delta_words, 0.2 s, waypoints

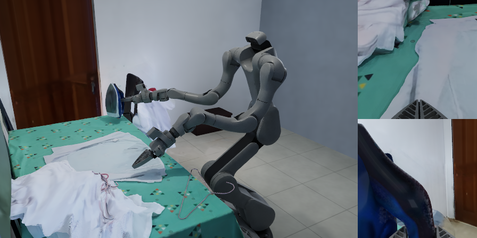R -416 673 2248, -92 21 33, 35 8 93, 32. L -217 767 1423, -76 58 -30, -36 0 93, 0. Base. Camera 825, 0 34 94, 100 0 0

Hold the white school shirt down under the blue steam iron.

R right 11 up 33 near 89 tipaway 16 ccw 9 tipleft 1 close 32 L left 1 down 3 tipaway 0 B499500500
